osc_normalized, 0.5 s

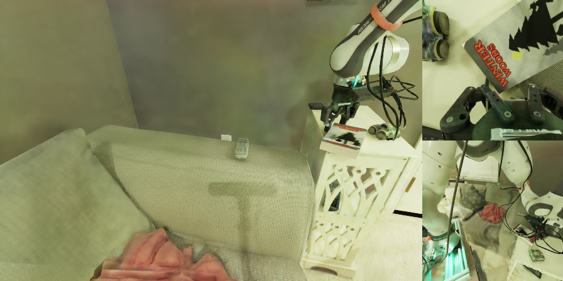R 584 -257 15, 0 0 -100, 33 94 0, 62. Camera 288 502 391, 71 -48 -51, -58 -81 -5

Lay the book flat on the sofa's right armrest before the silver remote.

[0.004, 0.002, 0.315, -0.019, 0.023, 0.037, -0.41]
